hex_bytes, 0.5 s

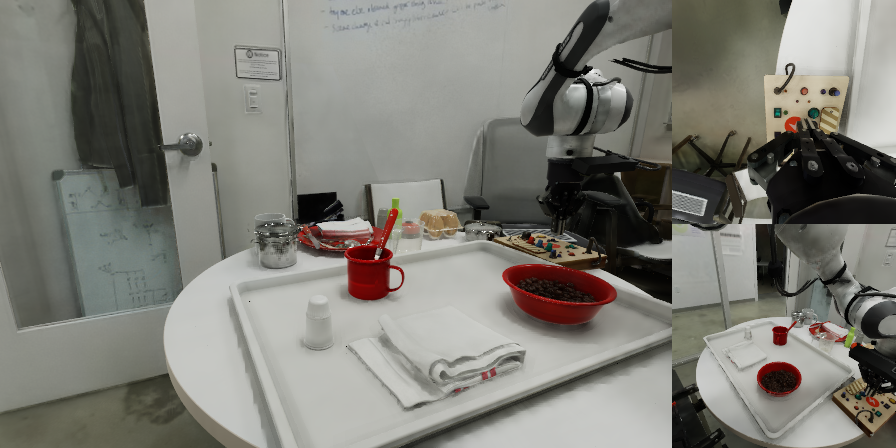R 516 233 823, 0 100 0, -96 0 -26, 1. Camera 311, 0 25 97, 100 1 0

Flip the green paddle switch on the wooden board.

7FE80680B800800800FAF
